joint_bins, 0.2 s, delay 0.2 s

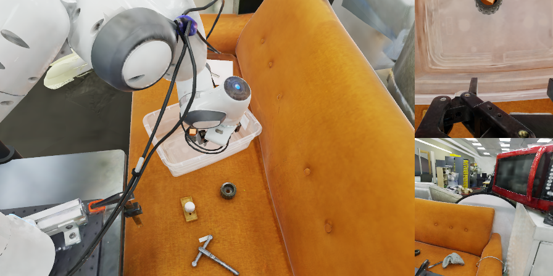R joints 29 61 10 -101 31 165 76, 462 402 179, -10 28 -96, 96 29 -1, 82. Camera 360 -199 984, 7 60 -79, 99 -12 0

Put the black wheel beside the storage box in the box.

121 130 127 130 122 123 117 239
